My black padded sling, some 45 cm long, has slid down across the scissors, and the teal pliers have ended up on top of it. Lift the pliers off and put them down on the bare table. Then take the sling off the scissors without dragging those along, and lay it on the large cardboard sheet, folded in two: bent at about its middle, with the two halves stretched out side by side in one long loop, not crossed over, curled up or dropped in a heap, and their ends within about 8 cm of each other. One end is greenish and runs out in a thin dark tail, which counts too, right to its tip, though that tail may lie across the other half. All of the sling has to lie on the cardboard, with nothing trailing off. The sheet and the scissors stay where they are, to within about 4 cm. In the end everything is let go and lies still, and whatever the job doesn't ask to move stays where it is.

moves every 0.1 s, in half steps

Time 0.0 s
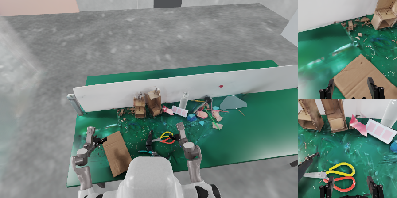C549 R545769394481561577597501524070e572758271 L404767387516559579598498481070e415756261

R490506493496488496500
R479510485495478490500
R473514479493468484500
R465518474491460484500
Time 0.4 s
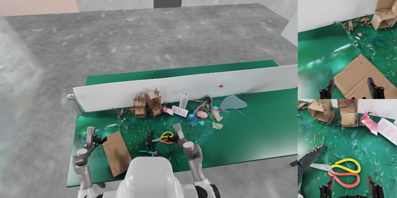C549 R540771391472566570591496541070e581754274 L404767387516559579598498481070e415756261

R467518474489458481494
R467518474489458479494
R467518476491458480493
R467518476491458482500
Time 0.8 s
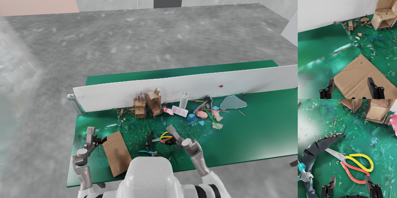C549 R532775385462575554574490567063e596746283 L404767387516559579598498481070e415756261

R467518476489458481495
R467516476491458480500
R469514478493458480500
R467516478491458482500e526446575
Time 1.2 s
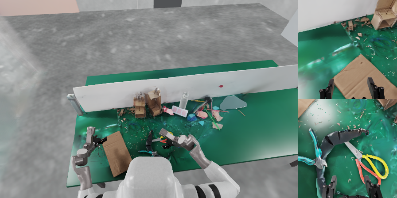C549 R524779378458584535549489586060e604736296 L404767387516559579598498481070e415756261

R469516480491458482495e514448579
R469514482491458480495
R467512482491458482495
R463512482493458484500
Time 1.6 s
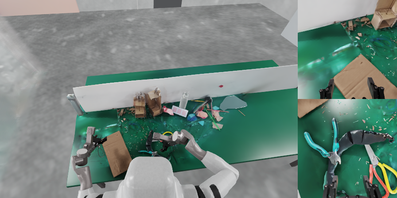C549 R519783373461590517523491597055e605729309 L404767387516559579598498481070e415756261

R463512480493458482500
R461514478491458482500
R463510482493464486495
R469510486493468488495
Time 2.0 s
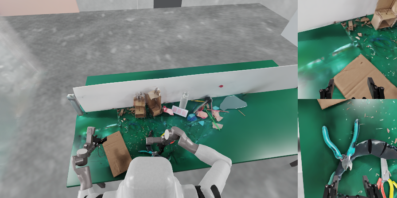C549 R511787368470595500491498600051e598724322 L404767387516559579598498481070e415756261

R477508489495476490500e475462549
R482504493498484492500e484458541
R496500502500490496500
R498498504
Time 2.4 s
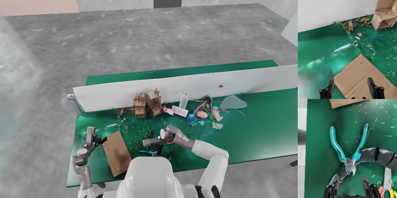C549 R509787366474597495481500598049e595719329 L404767387516559579598498481070e415756261

hold
hold
hold
R490524499503502488500
R484544499505502480500
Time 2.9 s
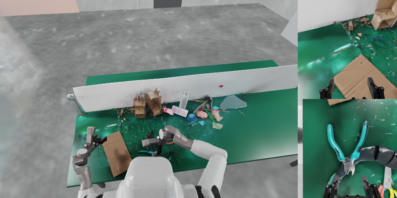C549 R508790367480598496482500598049e592719330 L404767387516559579598498481070e415756261

R478546495503500480500
R488536499503500486500e467488526
R492530500502500492500e479484521
R500524504502500494500
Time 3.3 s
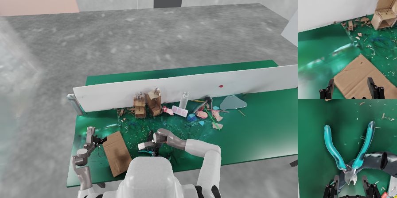C549 R506798366488599498482500598049e586718335 L404767387516559579598498481070e415756261

R500520502
R498516502500500496500
R498516500
R496516498
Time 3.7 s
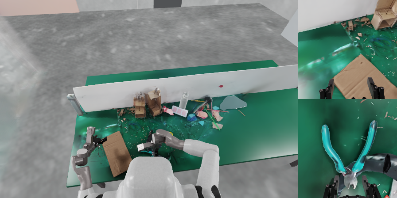C549 R505801366490599498482500598049e584719336 L404767387516559579598498481070e415756261

R498516500502500498500e492492510
R498514500e491488512
R502506504500498496460
R500500504500500498460
